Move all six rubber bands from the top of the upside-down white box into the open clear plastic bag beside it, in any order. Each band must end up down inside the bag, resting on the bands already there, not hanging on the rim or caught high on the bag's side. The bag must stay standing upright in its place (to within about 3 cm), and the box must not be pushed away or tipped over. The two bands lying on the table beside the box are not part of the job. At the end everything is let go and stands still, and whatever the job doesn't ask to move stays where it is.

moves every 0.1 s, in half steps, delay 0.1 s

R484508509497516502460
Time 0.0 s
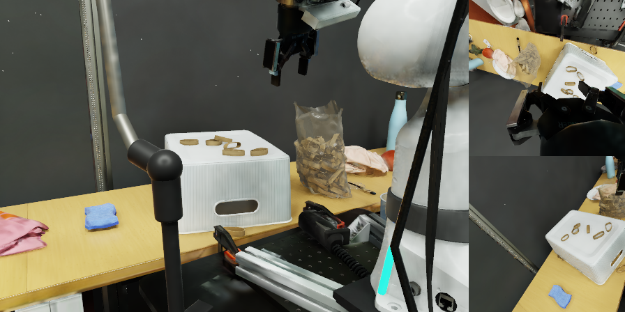C513 R529513464499593536427524436088e577417338

R468518516494532506460
R447530528489554509460
R431538540484568512460
R420546550480578514466
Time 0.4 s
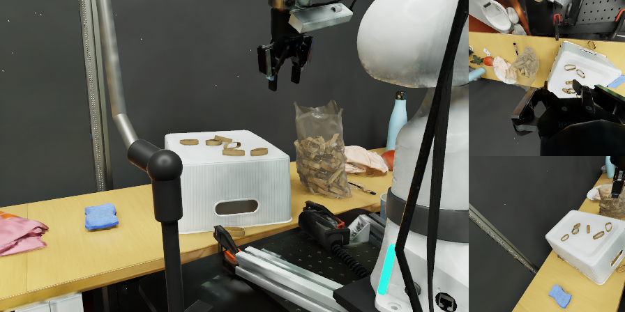C513 R523516465502594533414519452055e572415344

R414552556477584516476
R415558558476588514486
R415560558474590515500
R416564555474590515500
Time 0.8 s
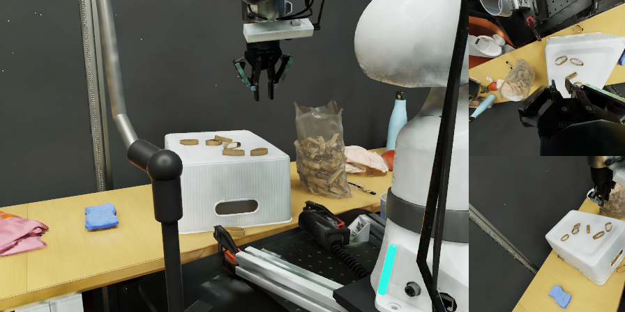C513 R512524471505597523401508490031e562413361

R417566552474590515500
R424570548474588515500
R430572543476586514500
R444570535477578513500
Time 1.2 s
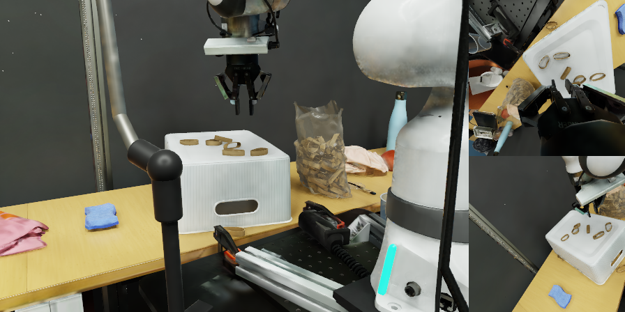C513 R502535477504599511405501532031e555415379

R453566527479570512500
R467554519483554510500
R477544513486542508500
R485524511491528505500
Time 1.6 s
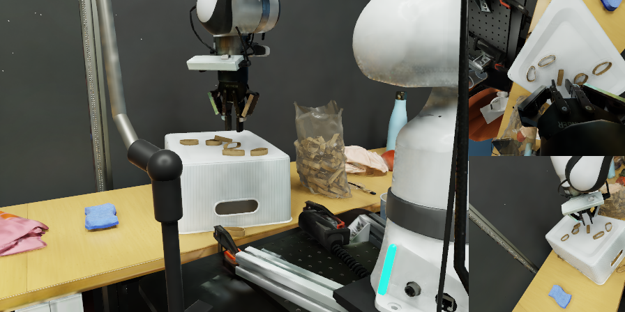C513 R497545479501600502419500558031e551418390

R489510509495516503500
R491498508497510502500
R492494507499506503500
R493494504499506503500
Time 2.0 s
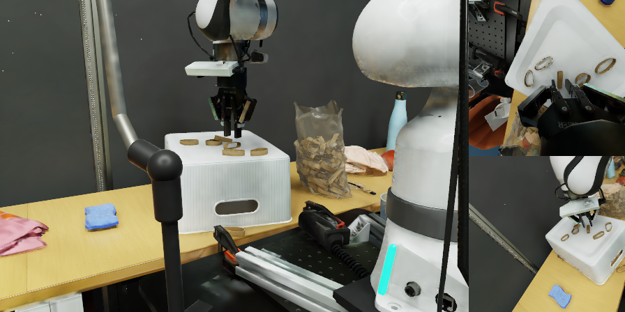C513 R496547480501600501422500562031e550419393

R493494504498506501500
R495494503
R497496502
hold
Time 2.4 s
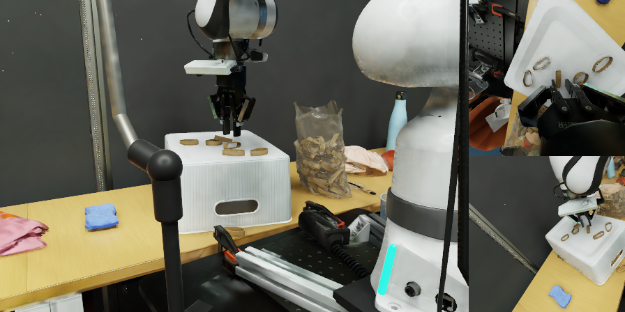C513 R495546481500600501423499564031e550419393

hold
R502502496
hold
hold
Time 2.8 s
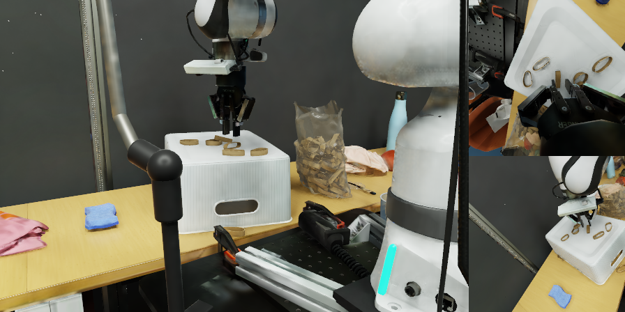C513 R495546480500600500423500564031e550420394

hold
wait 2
R501516502
R500534504
R500546504500498500500
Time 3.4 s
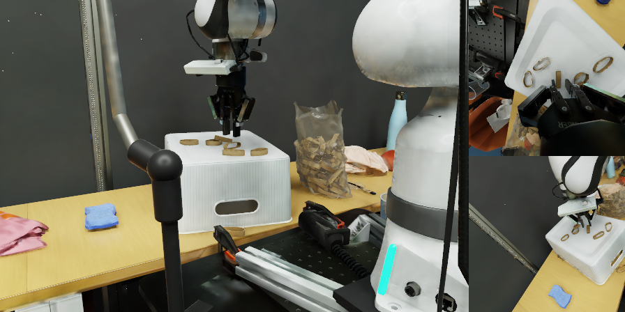C513 R496547480501600499424501564031e550420395

R500552507
R497544511
R498534513505498501500
R501522513505498501500
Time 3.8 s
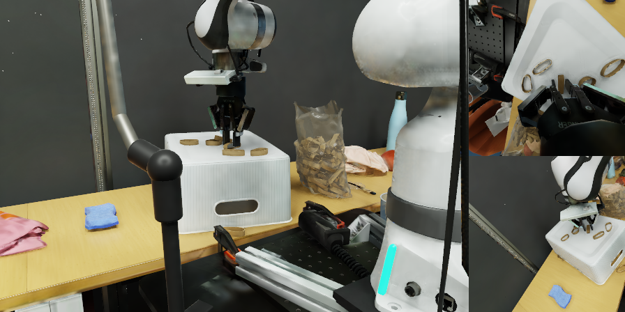C513 R495554479500600497424502564031e549422398

R501514513507498500500
R501508513507498500500
R501504513507498500500
R502504512507498500500
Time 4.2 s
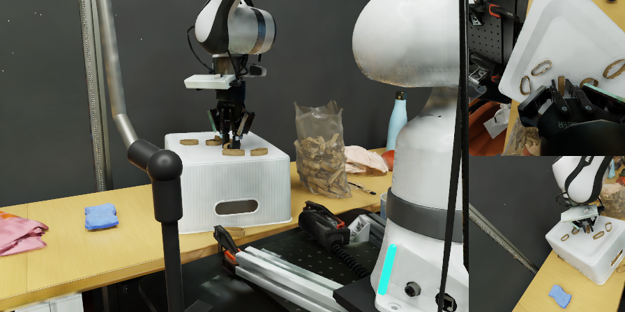C513 R495555479500600497424502565031e549422399

R502504512507498500500
R502504512507498500500
R505504509506498499500
R506504506
R505502501
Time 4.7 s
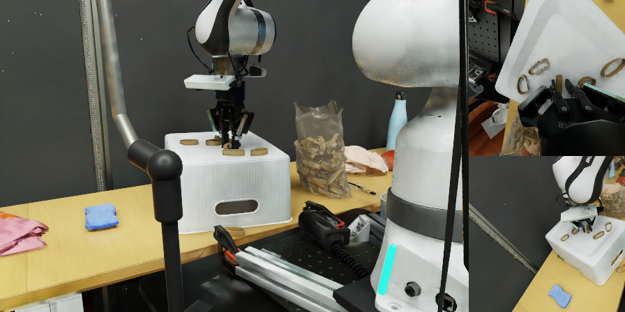C513 R495555481500600499423500564031e548422399

R505502497
R504502495
R501502495
R503502494
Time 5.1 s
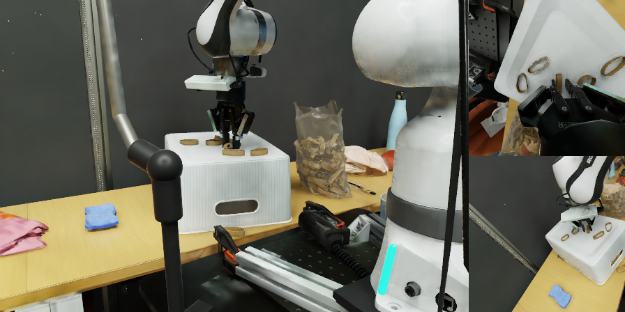C513 R495555481500600500423500564031e548422399

R503502494
R503502494
R501502495
R501502495
R501502495
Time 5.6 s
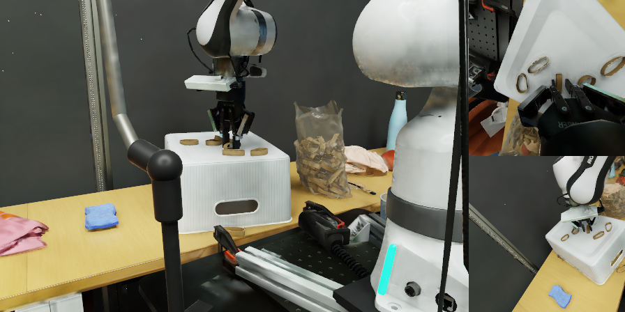C513 R495555481500600500423500564031e548422399

R501502495
R501502495498500501469
R501502495498500501469
R501500495498500501472
R499500498498498501482
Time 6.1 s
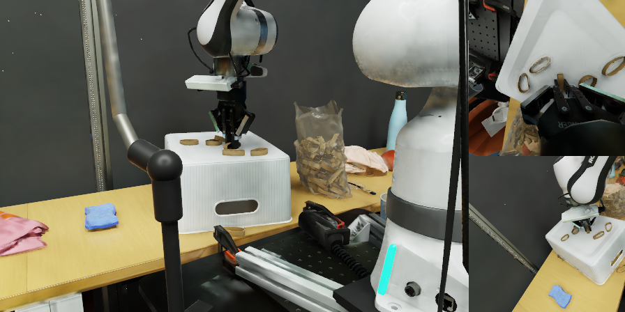C513 R496555481500600500423500564011e549422398

R496500500498498501488
R496500500498498501488
R496500500498498501488
R496500500
R496500500
R496500500
R496500500
R496478500
R496458500
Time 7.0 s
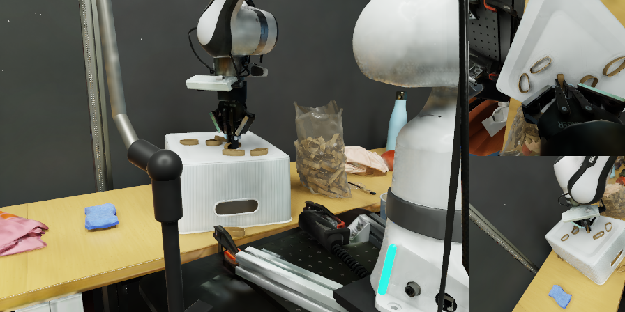C513 R496555481500600500423500564011e549422398

R501424502502500503490
R506392506506500503490
R529362514510500506490
R551346517510502506490
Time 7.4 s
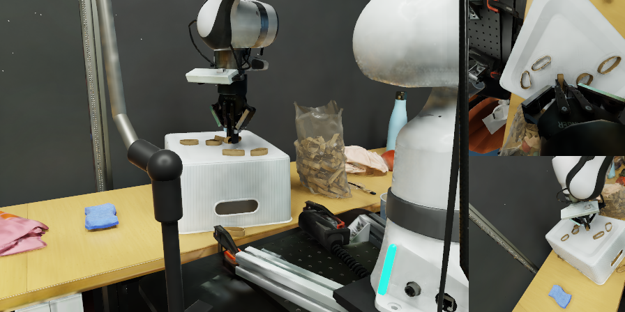C513 R496547482500600503422498563011e551419393

R593356525513502506490
R624374531513502506490
R648408533513500506490
R660434533513500506490
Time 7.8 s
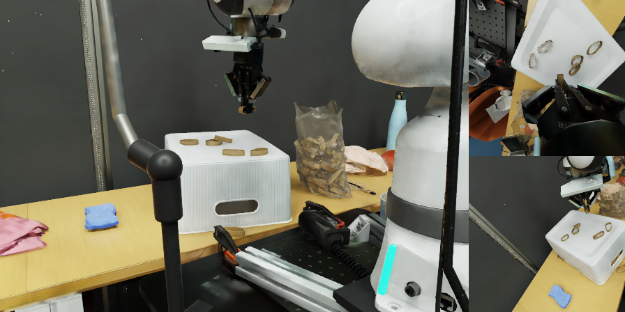C513 R508530487498600509423492563011e556415383

R661460535512500509490
R657474541515500510490
R653486546518500511490
R649494551519500510490
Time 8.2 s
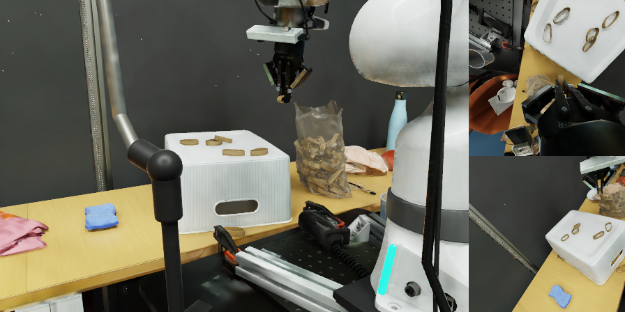C513 R536526494495599515423487563011e561414378

R627520552516500507490
R604542553513500506490
R561566550509500504490
R528584549506500503490
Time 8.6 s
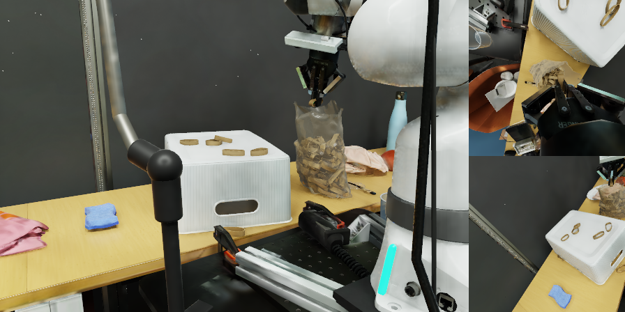C513 R554531499492598520424481562011e563414381

R504582544
R493574541
R491552537
R490534535506500503490
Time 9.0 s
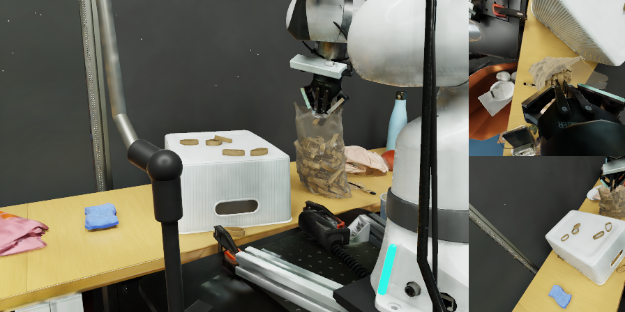C513 R556544501492598520424481562011e563417389

R489512534506500503490
R492498530505500504490
R494492526
R495490524
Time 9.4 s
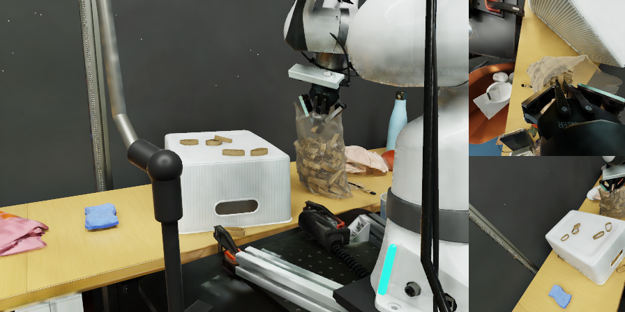C513 R555548503492597521423481561011e562418394

R496490521
R496490521
R496490521
R497492515
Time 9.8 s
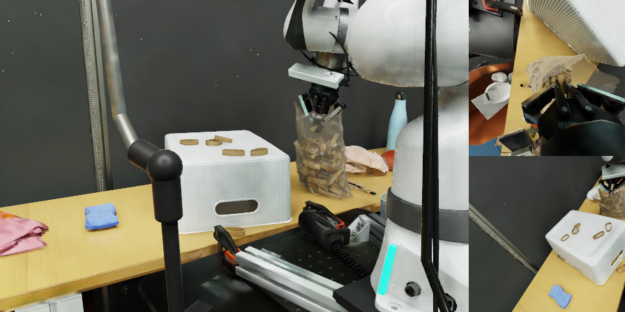C513 R554547504491597522424479561011e562418394

R499496510
R502498503
hold
R503500498
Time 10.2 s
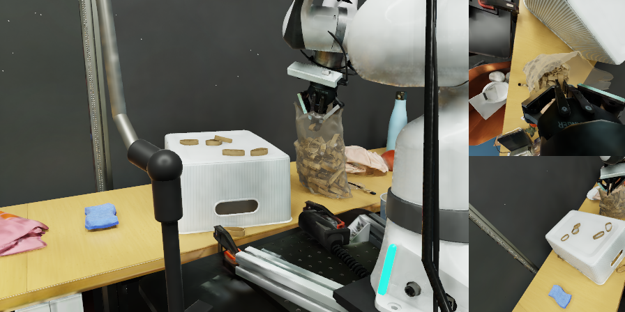C513 R554547506491597522424479561011e562419395

hold
hold
hold
hold
R501500497500500500514
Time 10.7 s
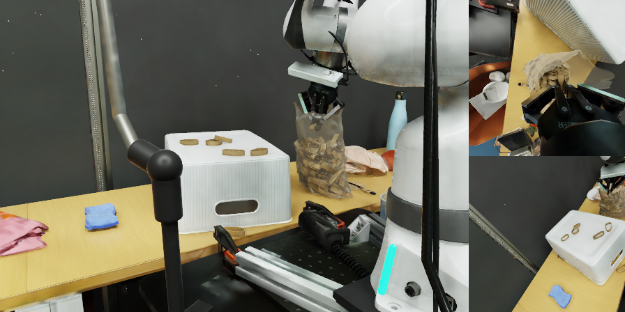C513 R554547506491597522424479561011e562419395

R501500497500500500508
R501500497500500500508
hold
hold
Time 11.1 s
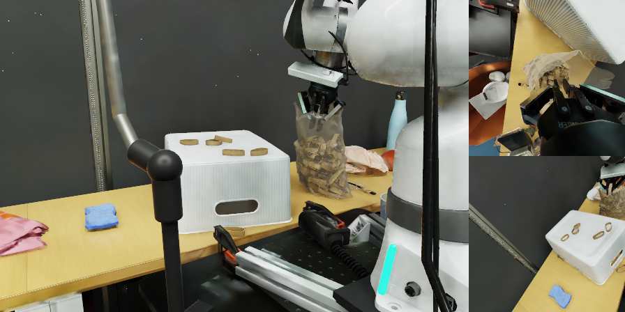C513 R554547506491597522424479561019e562419395

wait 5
R502474492
R505448485
R507412475
R508384466
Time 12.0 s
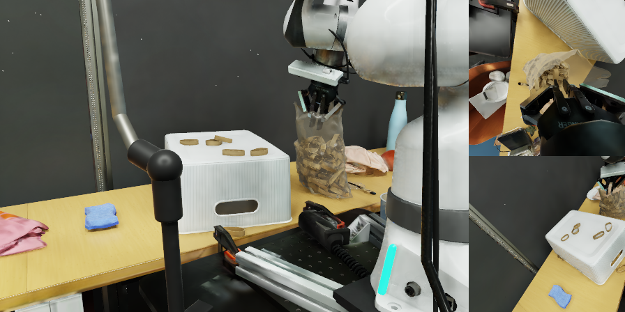C513 R554543506490597523424478561019e562417391

R478376441495518499519
R453382421489538497519
R413418405485554497516
R383450396483562498506
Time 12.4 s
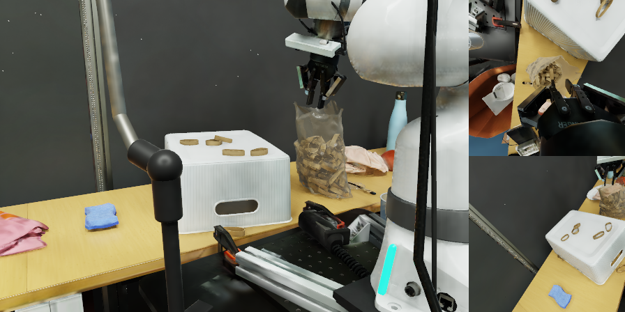C513 R549526499491598520433479571038e563414379

R369480396483566498500
R368496398482568497500
R374506404484570496500
R377510409484570496500
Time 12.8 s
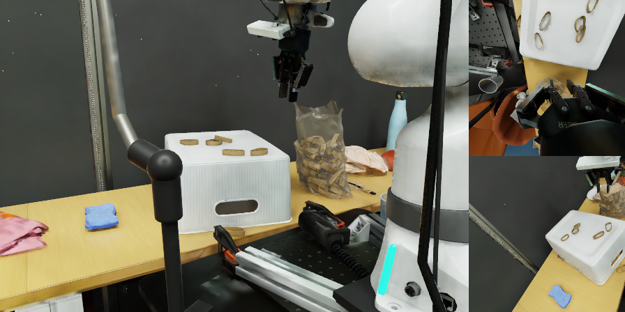C513 R526524484495599513459486590038e560413371

R381522414484570496500
R383532417484570496500
R396554428484568496500
R404576437485566497500
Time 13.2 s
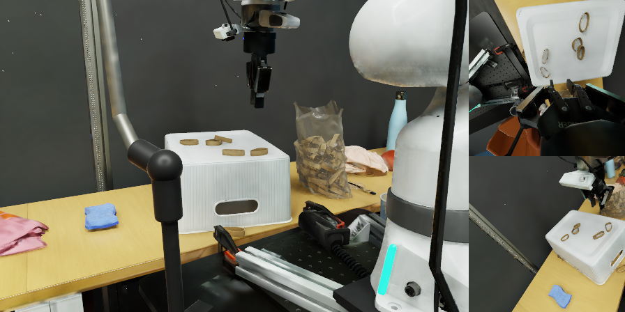C513 R507528471498600506490494599038e557413371

R427594457486552496500
R445604472492538498500
R465600490496524498500
R480594502501514497500
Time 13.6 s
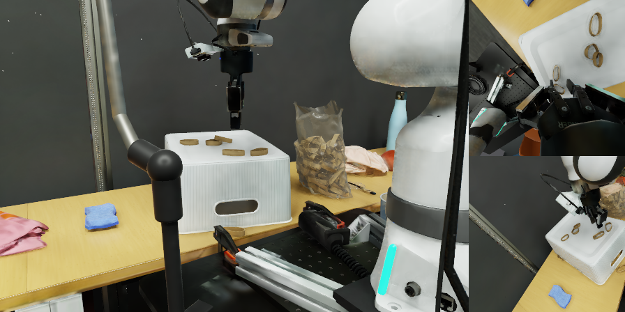C513 R498542463499600499511501599038e554415378

R488578507503508498500
R492562509503506498500
R493544508503504498500
R495530507505504497500
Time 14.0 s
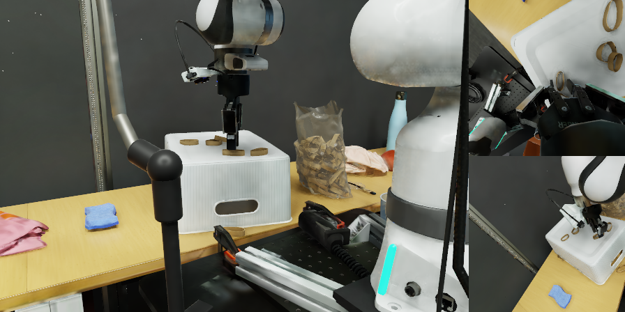C513 R497552463499600498513503599038e552417386

R496518509505504497500
R498512508505504497500
R498508508505502497500
R498506508505502497500
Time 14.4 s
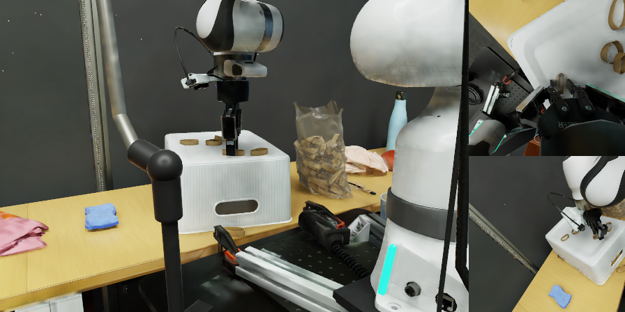C513 R496554463499600498514503599038e551417388

R498506508505502497500
R498504508505502497500
R498504508505502497500
R497504506
R499504505
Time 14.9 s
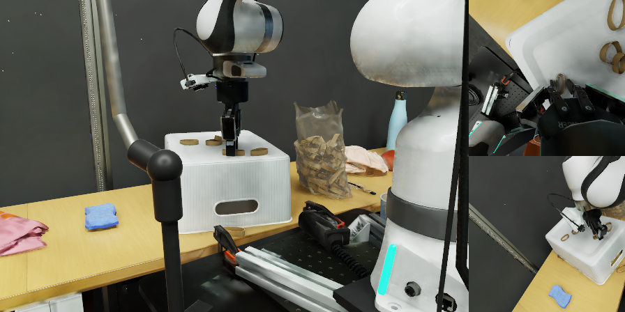C513 R496555464500600499514501599038e551417388

R499502503
hold
hold
hold
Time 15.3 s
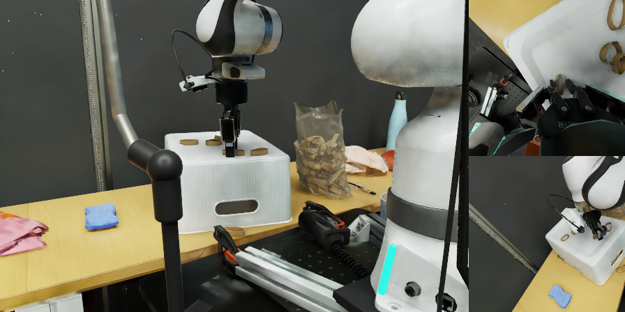C513 R496555464500600500514500599038e551418389

hold
R500498500500500500462
R500498500500500500462
R500498500500500500465
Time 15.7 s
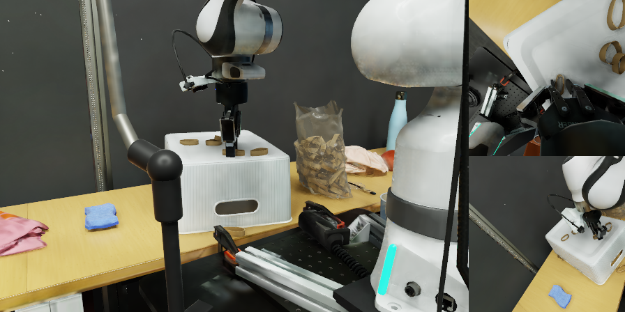C513 R496555464500600500514500599025e551418389

R500500500500500500475
R500500500500500500481
R500500500500500500481
R500500500500500500481
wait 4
R500480500
R500458500500496500490
R505426501498486497490
